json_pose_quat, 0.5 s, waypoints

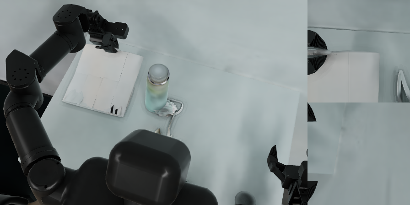R 369 -347 957, 94 22 -25, 23 -97 2, 94. L 643 333 845, 28 -21 -94, -96 1 -29, 9. Camera -218 -100 2011, 49 16 -86, 30 -95 0
{"right": {"position": [0.369, -0.347, 0.957], "rotation": [0.063, -0.786, -0.099, -0.607], "gripper": 0.094}, "left": {"position": [0.643, 0.333, 0.845], "rotation": [0.028, -0.682, 0.708, -0.178], "gripper": 0.009}}

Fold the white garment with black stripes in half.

{"left": {"position": [0.647, 0.334, 0.834], "rotation": [0.033, -0.681, 0.709, -0.180], "gripper": 0.000}}
